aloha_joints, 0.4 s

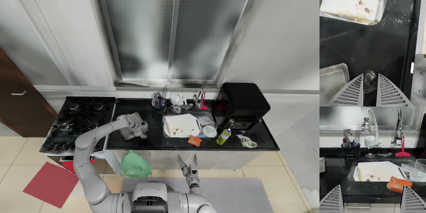R joints -128 3 9 -164 5 -17 7, 338 -255 189, 93 2 -36, 2 -100 0, 119. L joints -35 44 99 -91 -48 46 -39, 569 79 67, 12 -36 -92, -97 -25 -2, 26. Camera -72 -16 1268, 63 -3 -77, -1 -100 3
[-0.613, 0.765, 1.730, -1.594, -0.832, 0.800, -0.685, 0.22, -2.241, 0.058, 0.150, -2.866, 0.094, -0.294, 0.120, 0.99]

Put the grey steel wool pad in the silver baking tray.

[-0.565, 0.794, 1.646, -1.534, -0.966, 0.890, -0.550, 0.13, -2.241, 0.058, 0.150, -2.866, 0.094, -0.294, 0.120, 0.99]
